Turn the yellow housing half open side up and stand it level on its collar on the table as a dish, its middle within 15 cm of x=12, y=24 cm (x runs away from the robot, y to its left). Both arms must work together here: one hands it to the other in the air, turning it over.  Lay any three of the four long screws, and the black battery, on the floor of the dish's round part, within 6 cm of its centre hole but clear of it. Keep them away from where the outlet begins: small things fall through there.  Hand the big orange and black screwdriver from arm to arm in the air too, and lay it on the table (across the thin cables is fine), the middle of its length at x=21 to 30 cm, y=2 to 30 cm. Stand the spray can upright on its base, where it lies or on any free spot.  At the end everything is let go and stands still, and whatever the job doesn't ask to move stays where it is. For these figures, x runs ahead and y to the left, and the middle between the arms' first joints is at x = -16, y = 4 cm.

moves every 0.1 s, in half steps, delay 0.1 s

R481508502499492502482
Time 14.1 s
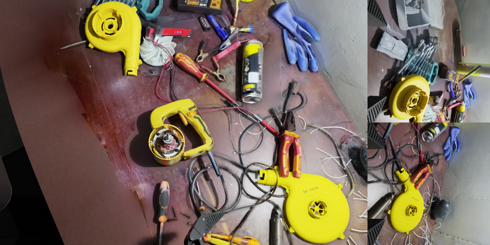C572 R535664247558559556569500428108e421649192 L412669406580559510515497401108e332646322

R465514502497482505482
R428534499495466513468
R403546500494454515476
R384560494493448519467e468416405
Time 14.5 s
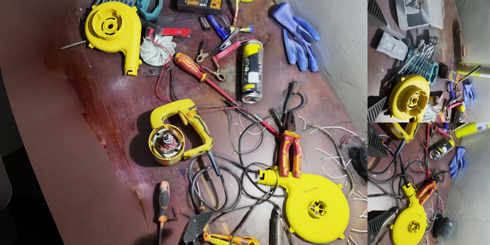C572 R525667249544561566582503442083e418644185 L412669406580559510515497401108e332646322

R376564496492444520477e485412407
R378562493490444520476
R383558496490446520486
R414544496493462514491
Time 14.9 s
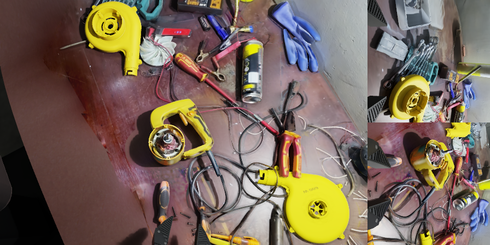C572 R501678250508568573597512478052e415630170 L412669406580559510515497401108e332646322

R440530498497474510500
R469516500499488506500
R490508497
hold
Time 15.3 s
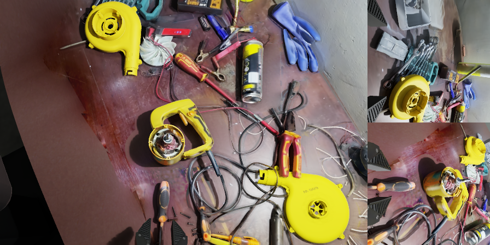C572 R491683250493569572598517493046e417626166 L412669406580559510515497401108e332646322

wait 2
R501508503498498499500
R502514505
R502524514500496500500
R505532521
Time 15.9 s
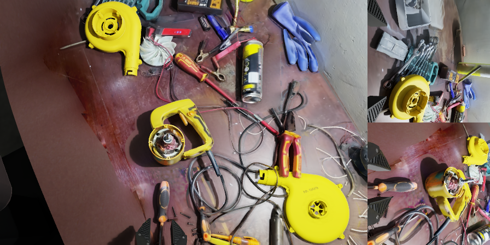C572 R490685250492570571598518494046e418626166 L412669406580559510515497401108e332646322

R502536526500498500494
R498536530500498500494
R496526525500498500495
R498516517
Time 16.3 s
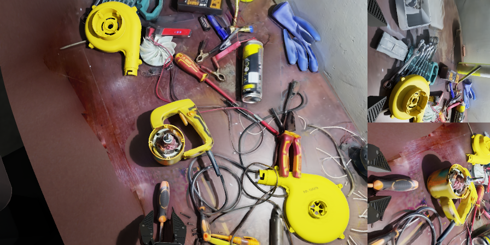C572 R490692255491570570598518495041e421628166 L412669406580559510515497401108e332646322

R503506508
R503502504
R504500502501500498460
R502500501501500498460
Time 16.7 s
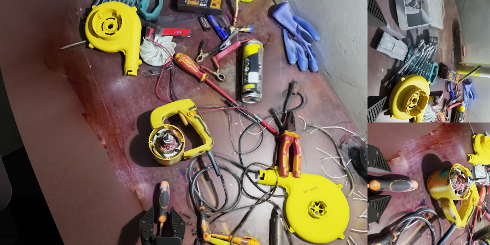C572 R490694256490570571598518496035e422629167 L412669406580559510515497401108e332646322

R502500501500500500470
R502500501500500500477
R502500501500500500477
R500500500500500500477
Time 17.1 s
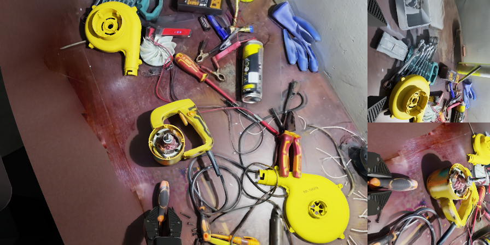C572 R490694256490570571598517496024e423629167 L412669406580559510515497401108e332646322

hold
R501478503501492498490 L512496486500506500492
R500458504502484496490 L525492470500512500492
R503414513503470490490 L552482439500524500485
R503382520505458487490 L571478415502534501488e471476526
R507378547506456485490 L584472399503540499485e468472540
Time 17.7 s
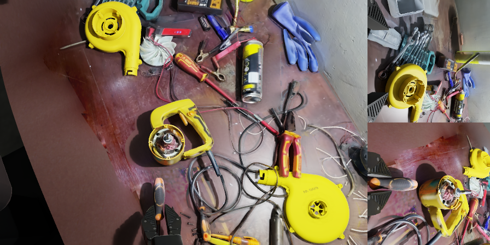C572 R489683258481569569598515511024e430628165 L419667398581559501504497400097e331645324

R506390571503460486490 L582476394502542501489
R500408604504466488490 L585474393500544500486
R496422624504470488490 L586470394500544500490
R493440636503474490490 L586468394502542501486
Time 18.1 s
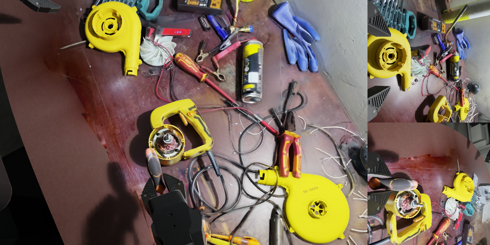C572 R490663273469570565593508536024e454627166 L436662377578559478475498403082e329642335

R493450640504474488490 L587468392503542499490
R493470636505474491490 L587468392501542498485
R493482636504476493490 L586468394501544498489
R492490606503482495490 L588468395503544499485
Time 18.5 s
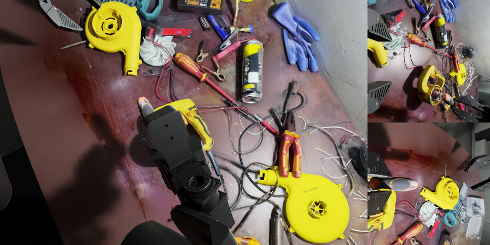C572 R488657300462570560586503550024e481628183 L453656356568560457448498415066e338643354

R491490574503486495490 L587470397503542499489
R496496534501494498490 L583470401503540499489
R496496512 L580470406501538498494
L560478432501530498500
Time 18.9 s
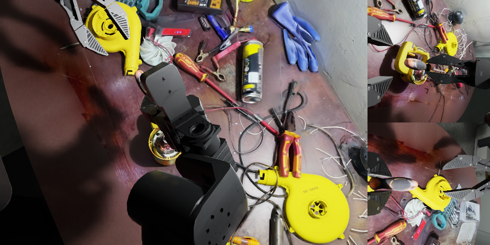C572 R487656312460571558583500557024e490630196 L470650335553560440426499433052e360642374

L540486453503520499500
L521492477502510501500
L506496492
hold
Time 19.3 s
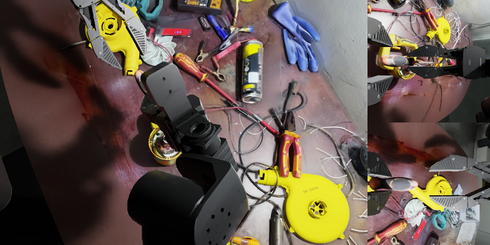C572 R487656312460571558582500557024e490630196 L477647327546560435418500443051e374641379

hold
hold
L503506495
L507510490
L515520481498502499500
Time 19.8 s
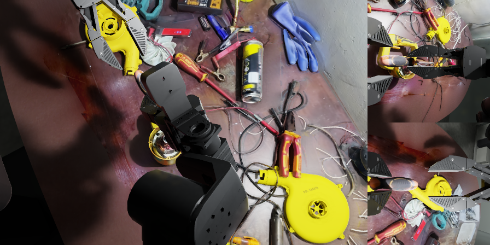C572 R487656312460571558582500557024e490630197 L477648327545561435418500443051e375641379

L519526476
L520532470500504500500
L520530470
L515522476
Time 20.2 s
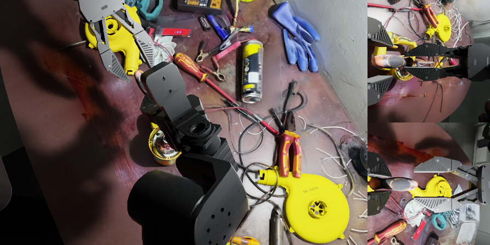C572 R487655313460571558582500557024e490630197 L481653322544560434417500444051e377643377

L510514485
L505506494
L504502497
L503500499498502499460
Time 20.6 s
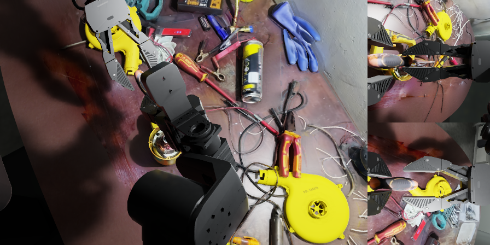C572 R487655313460571558582500557024e490630197 L482656319544560433417500445051e378644376

L503500499498502499460
L502500501500500500460
L501498498501500498473
L501498498501500498473
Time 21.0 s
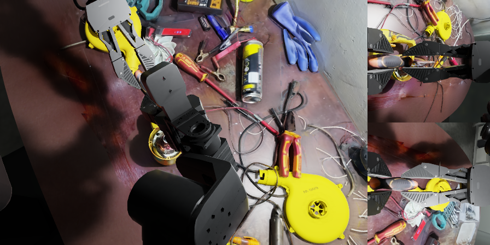C572 R487655312460571558582500557024e490630197 L482656319544560433416500445027e379644376

L500500500500500500473
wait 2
R500500500500500500523
R500500500500500500523
R500500500500500500520
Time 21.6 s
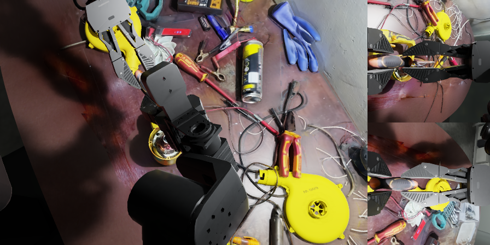C572 R487655313460571558582500557031e490630197 L482656319544560433416500445027e379644376

R500500500500500500509
hold
hold
hold
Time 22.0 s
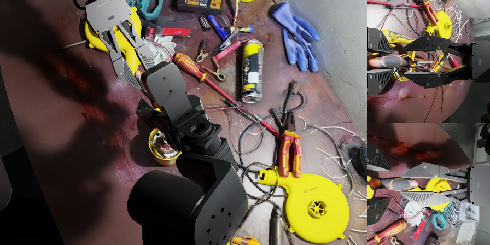C572 R487655313460571558582500557045e490630196 L482656319544560433416500445027e379644376

hold
R506488489
R513474480504500502500
R515456467516502508500 L502504505500490500490
R510448463528502516500 L503510513500482500490
R498456465543504529500 L504518522498464499490
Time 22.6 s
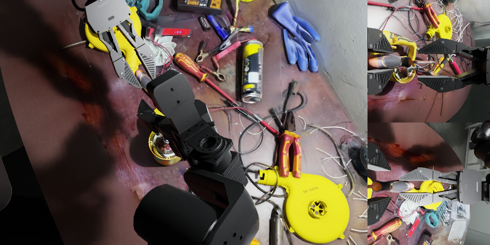C572 R488648309456563564582499557046e486631192 L483657320547560435419500442027e377646374

R485466472554506539500 L507526535499448497490
R475476474558506546500 L503532538498440499490
R475474478558506546500 L502534539498438499490
R481478481549508550500 L495544527498438499490
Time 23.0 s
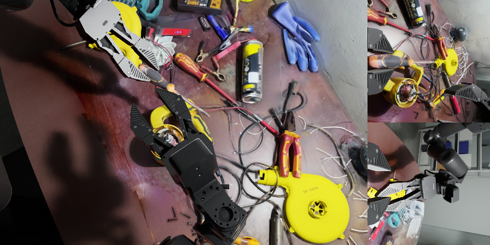C572 R485638304446521581583497556046e465641185 L486662329569559458447501415027e367653361

R483480485540508552500 L487554516497436501490
R491488491516508560505 L472572490495438502490
R496494495496504568505 L463586476496440500490
R502496496484500570506 L459592465495452502490
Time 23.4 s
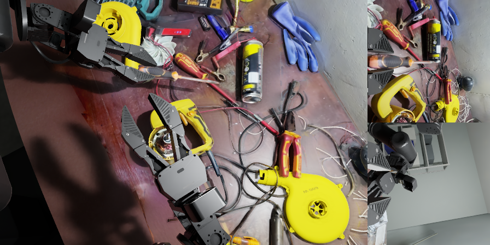C572 R482634302450482585582521553048e448649188 L484673334582558495492503400027e355658334

R501498498480500573500 L463592467494460503490
R503500499478500572505 L475576478496476503490e460474464
R500500500478498572500 L484562483496490503490e476488512
R503498499478498574505 L495540502
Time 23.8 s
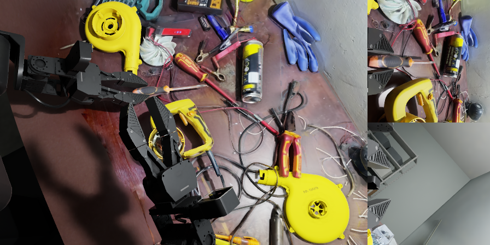C572 R482633302463470588558567547053e444648187 L479689329580558513516500401027e342652315

R505500498478498574500 L498524499
R506502497478500572505 L499510502
R505504498478500574500 L499504502e498502535
R503506499478498572500 L499502502500500500514e499504542
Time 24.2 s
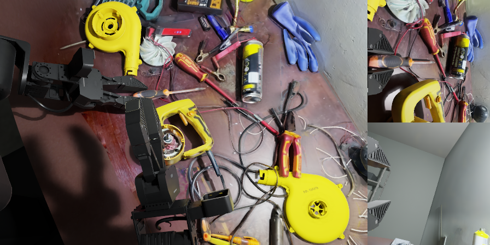C572 R483631302479469593513593534058e440649187 L478693329580558514517499402027e341652317

R498512499478496569500 L503498504503502499512
R494512499483496550500 L502498501502500501510
R488508501488496532500e491482475
R493504501494498515500e491494491 Le500500522
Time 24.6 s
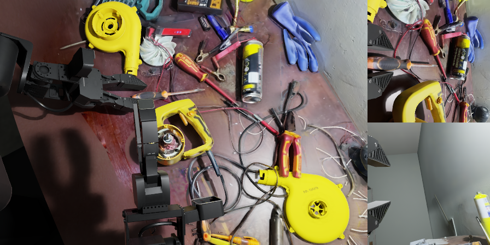C572 R484632302490474596473594522060e439644180 L478694329580559514517500401037e341652321

R496502500 Le499500524
hold
hold
hold
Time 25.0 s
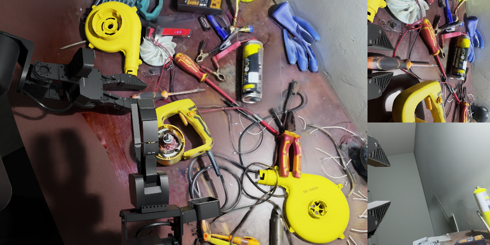C572 R484632302491475596469593521060e438643179 L478693329580559514517501401038e341652324

hold
hold
hold
hold
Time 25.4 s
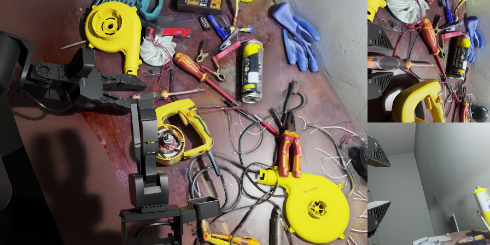C572 R484632302491475596469593521060e438643179 L478693329580559514517500401038e341652324

hold
L499482502
L498466504
L493440526502506501508
L484430548503512506508e513506554
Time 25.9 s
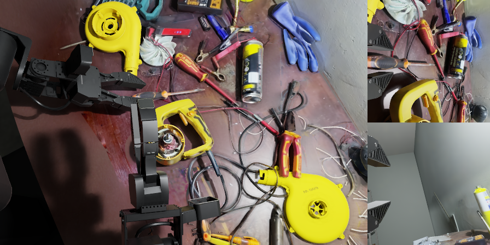C572 R484632302491475596469593521060e438643179 L477689329579560513516500401038e342652326

L476428586511520510513e520506587
L466436609513526514509
L460446626515526515524
L458452629515526515520
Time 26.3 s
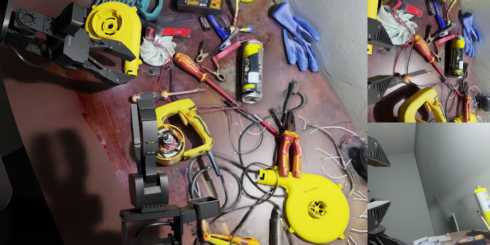C572 R484632302491475596469593521060e438643179 L470678343574567501498504400052e344651342

L446474625515524515540
L436494620513522514531
L425518605510520516534
L422528599510518516521
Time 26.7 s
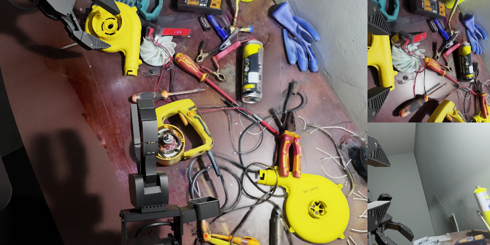C572 R484633302491475596469593521060e438643179 L460674365567574493477512403091e338638363

L437526573507514513512e451426524
L454520550506508510505e470450514
L476510524502504505500
L491504509
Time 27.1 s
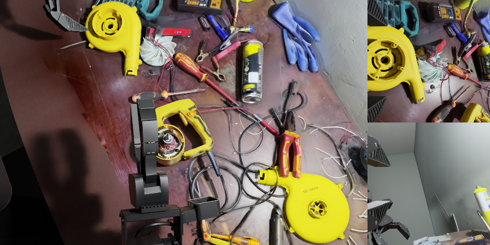C572 R484633302491475596469593521060e438643179 L449677378561579491468514406108e329625368

hold
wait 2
L503508499
L507512499
L517524498501500503500
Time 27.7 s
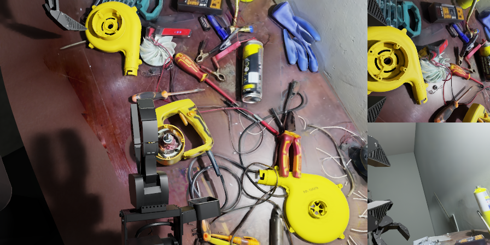C572 R484633302491475596469593521060e438643179 L449679378560580491467514406108e330625369

L524530497
L526534493501498503500
L526536493
L521526495502500501500
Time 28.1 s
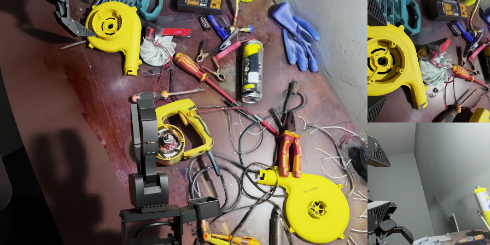C572 R484633302491475596469593521060e438643179 L453684378559580492468514406108e334626372

L514518498
L509508500502500501460
L504502500500500500460
L502500501500500500460
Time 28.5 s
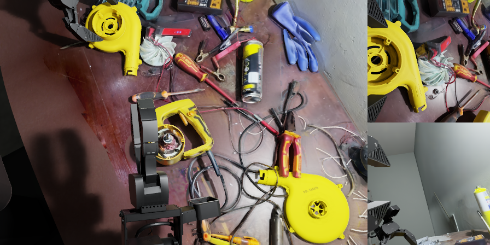C572 R484633302491475596469593521060e438643179 L456688377558581492468515406097e336628374

L500500500500498500460
L500500500500498500460
L500500500500500500460
L500500500500500500460
